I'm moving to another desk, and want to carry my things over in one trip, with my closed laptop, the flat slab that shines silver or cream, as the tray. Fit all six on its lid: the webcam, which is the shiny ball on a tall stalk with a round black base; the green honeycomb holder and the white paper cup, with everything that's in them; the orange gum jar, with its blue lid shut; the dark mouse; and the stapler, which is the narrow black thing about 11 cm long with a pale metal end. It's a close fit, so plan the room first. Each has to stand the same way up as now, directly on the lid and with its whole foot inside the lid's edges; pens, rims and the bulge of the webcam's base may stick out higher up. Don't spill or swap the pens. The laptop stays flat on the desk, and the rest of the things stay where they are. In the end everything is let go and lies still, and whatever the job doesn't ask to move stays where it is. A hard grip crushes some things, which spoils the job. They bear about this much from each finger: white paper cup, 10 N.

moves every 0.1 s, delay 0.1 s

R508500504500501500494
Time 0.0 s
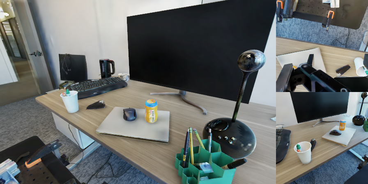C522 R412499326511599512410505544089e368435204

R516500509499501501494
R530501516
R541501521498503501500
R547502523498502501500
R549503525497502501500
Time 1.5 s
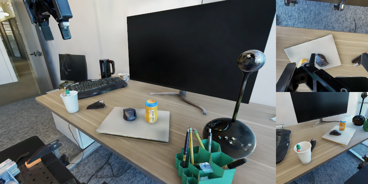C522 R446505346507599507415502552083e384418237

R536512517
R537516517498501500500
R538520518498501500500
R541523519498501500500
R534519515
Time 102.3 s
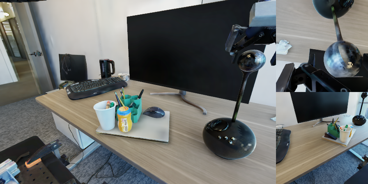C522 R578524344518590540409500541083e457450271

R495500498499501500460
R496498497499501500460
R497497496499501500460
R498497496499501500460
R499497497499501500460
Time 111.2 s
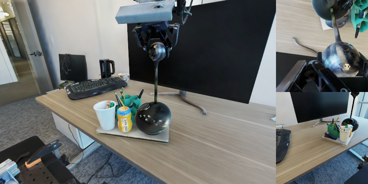C522 R515519368518590539409500541062e421423268

R503503503500500499520
R502505502500500500513
R501508501499500501505
R501510500
R501511500
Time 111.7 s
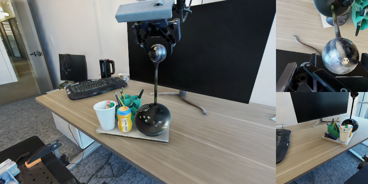C522 R516517369519590540409501541082e421423268

R501510500
R501509500
R502505501
R502502501
R502499501
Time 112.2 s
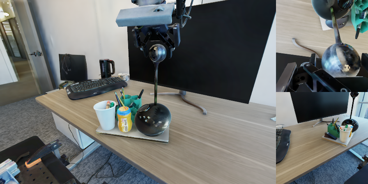C522 R515521368518590539409500541083e422423269

R503497501
R502497501
R502498501
hold
hold
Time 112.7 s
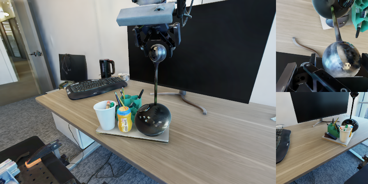C522 R516520369518590539409500541083e422423269

R497493496
R494486492
R492475489
R490465486
R488450484
R487439483
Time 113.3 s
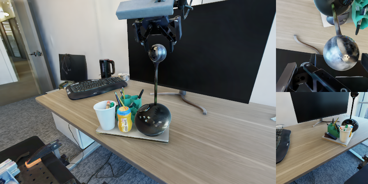C522 R516514368519590540409501541083e420422267

R488433485
R490432487
R494444492
R499457497
R500477498
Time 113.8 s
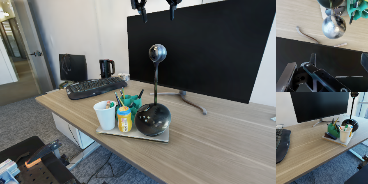C522 R515491366519589541409501540083e413419262

R499491497
R498499497
R498502497
R498502497
R498502497
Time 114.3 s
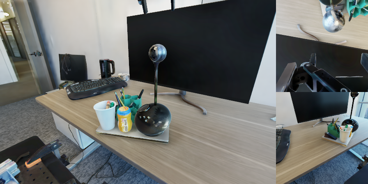C522 R515487366519590540409501541083e412419262

R498501498
R499500498
hold
hold
hold
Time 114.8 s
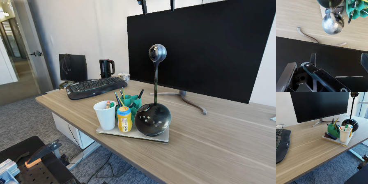C522 R515487365518590539409501541083e412419262

hold
hold
hold
hold
hold
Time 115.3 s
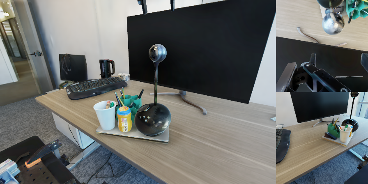C522 R515487365518590539409500541083e412419262

hold
hold
hold
hold
hold
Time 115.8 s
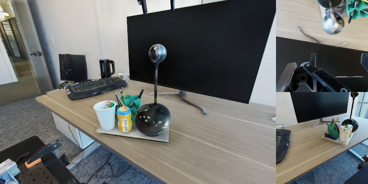C522 R515487365518590539409501541083e412419262

hold
hold
hold
hold
hold
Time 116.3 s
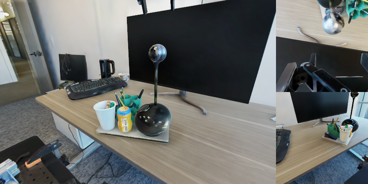C522 R515487365518590539409501541083e412419262

done
